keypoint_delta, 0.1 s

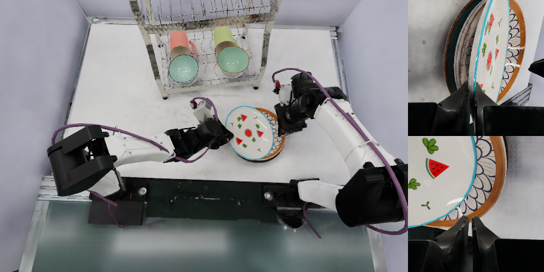R 267 730 242, -12 98 13, 97 9 23, 7. L 88 743 239, 59 60 54, 67 -74 8, 5. Camera 827, 0 95 30, 100 0 0

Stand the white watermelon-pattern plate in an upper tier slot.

R486463470490491539512487553 L481433510490513497496503498
